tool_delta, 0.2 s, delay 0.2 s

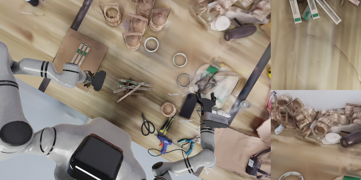R 371 764 -62, 23 58 78, 96 -1 -27, 66. L -264 868 6, -7 100 -6, -40 -9 -91, 23. Camera 961, 0 100 -6, 100 0 0

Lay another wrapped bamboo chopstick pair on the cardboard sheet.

L554515496502501467501
